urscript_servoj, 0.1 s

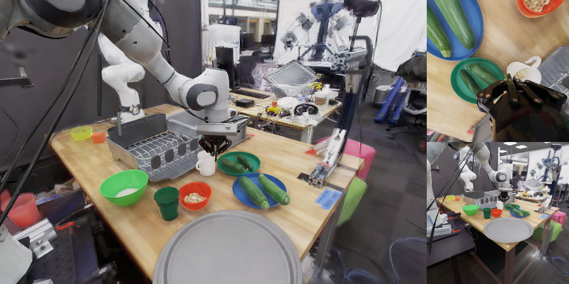R joints 14 42 -8 -97 12 137 -51, 656 88 65, -4 4 -100, -76 65 6, 4. Camera 235 -518 497, 51 74 -44, 81 -59 -5
servoj([0.2509, 0.7403, -0.1427, -1.6950, 0.2115, 2.3848, -0.8952])
rq_move(243)

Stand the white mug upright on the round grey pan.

servoj([0.2618, 0.6226, -0.1633, -1.7521, 0.1881, 2.3018, -0.8865])
rq_move(254)
